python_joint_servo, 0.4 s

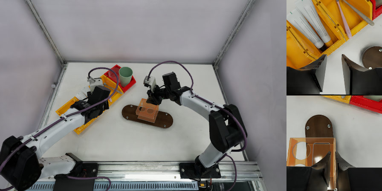R joints 25 98 65 -14 -36 -28, 347 -47 119, 25 77 -58, 94 -35 -5, 11. L joints -31 74 50 -27 -33 -29, 313 209 142, 75 18 -64, 20 -98 -4, 33. Camera -115 3 862, 55 -3 -83, -1 -100 3
right.servo_j([0.445, 1.703, 1.128, -0.238, -0.637, -0.489])
right.gripper.move(0.011)
left.servo_j([-0.541, 1.287, 0.877, -0.468, -0.569, -0.512])
left.gripper.move(0.033)

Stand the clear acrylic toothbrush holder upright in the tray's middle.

right.servo_j([0.421, 1.731, 1.022, -0.027, -0.773, -0.545])
right.gripper.move(0.000)
left.servo_j([-0.267, 1.445, 1.040, -0.557, -0.336, -0.668])
left.gripper.move(0.032)
